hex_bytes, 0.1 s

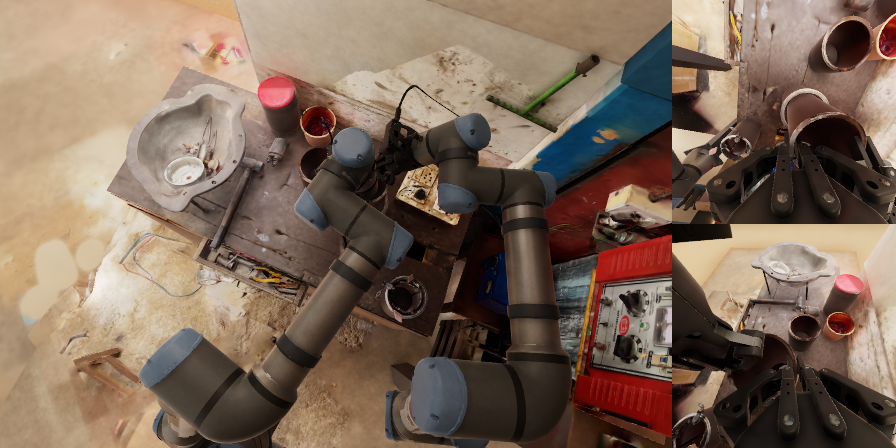R 93 913 397, -60 80 10, 20 3 98, 10. L 73 924 303, 13 99 -2, 20 0 98, 10. Camera 1248, 0 97 26, 100 0 0

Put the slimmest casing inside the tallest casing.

7EC7FD819800800800FF68037FC81A7FA7F8801FFF
